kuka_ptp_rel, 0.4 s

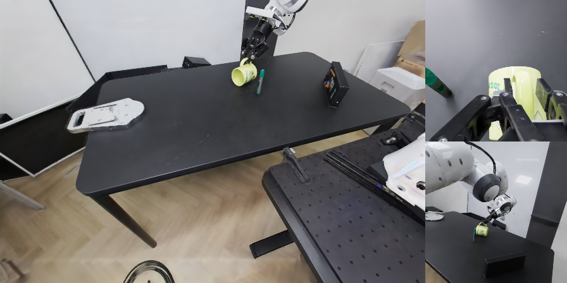R joints -22 64 31 -66 12 107 60, 689 124 117, -25 64 -72, 93 37 0, 34. Camera -55 535 457, 65 -21 -73, -32 -95 -2

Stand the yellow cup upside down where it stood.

PTP_REL {A1 -0.05, A2 0.24, A3 0.15, A4 0.28, A5 0.08, A6 -0.08, A7 -0.09}
GRIP(0.0)
